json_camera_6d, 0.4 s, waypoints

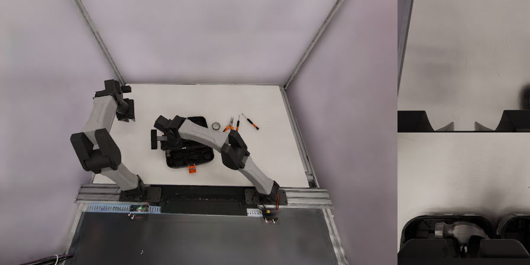R -118 89 866, -32 51 80, -17 -86 48, 8. L -359 -62 859, -4 11 99, 99 -11 6, 30. Camera 843, 0 -49 -87
{"right": {"position": [-0.118, 0.089, 0.866], "rotation": [-0.932, -0.020, -0.363, -0.170, -0.858, 0.484], "gripper": 0.008}, "left": {"position": [-0.359, -0.062, 0.859], "rotation": [-0.113, -0.988, 0.109, 0.993, -0.107, 0.056], "gripper": 0.030}}

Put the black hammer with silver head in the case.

{"right": {"position": [-0.116, 0.094, 0.870], "rotation": [-0.938, -0.014, -0.346, -0.170, -0.852, 0.495], "gripper": 0.000}, "left": {"position": [-0.359, -0.062, 0.859], "rotation": [-0.115, -0.987, 0.108, 0.992, -0.109, 0.056], "gripper": 0.030}}
